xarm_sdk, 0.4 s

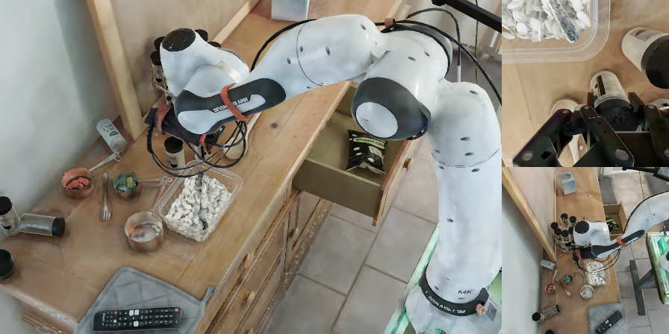R 645 -34 354, 1 -13 -99, 100 5 1, 44. Camera 20 768 1462, 33 -55 -77, -85 -52 0
arm.set_servo_cartesian([645.2, -33.5, 354.4, 179.7, 7.3, 92.6])
arm.set_gripper_position(422)

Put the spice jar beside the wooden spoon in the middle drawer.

arm.set_servo_cartesian([593.5, -69.7, 446.3, 179.6, 6.7, 95.8])
arm.set_gripper_position(31)
